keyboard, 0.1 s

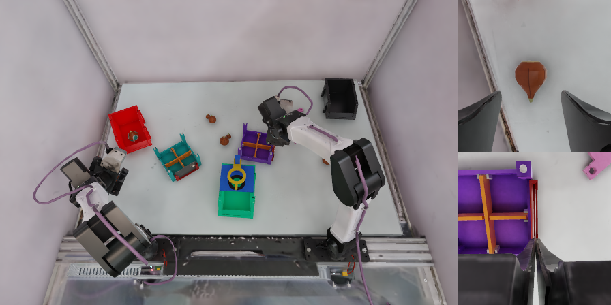R 149 872 546, 11 85 52, 98 0 -20, 0. L -446 890 412, -3 70 71, 88 35 -31, 63. Camera 968, -2 87 50, 100 3 0

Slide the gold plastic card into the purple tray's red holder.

R> f2 w1 k1 x1 L> x1
